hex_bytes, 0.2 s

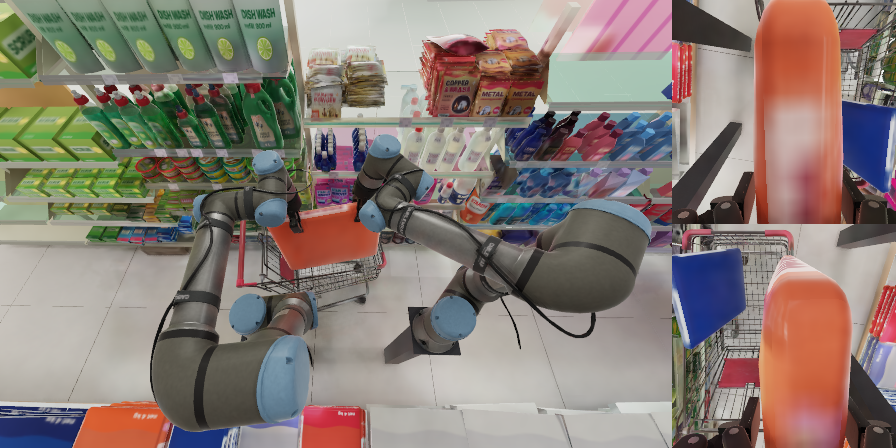R 49 803 528, -21 98 -5, 15 -1 -99, 62. L -151 814 494, 11 99 1, -15 1 99, 62. Camera 740, -2 86 51, 100 3 0

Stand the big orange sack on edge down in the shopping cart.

80A7BE8567F88117F17F081283C85C8008008007FB
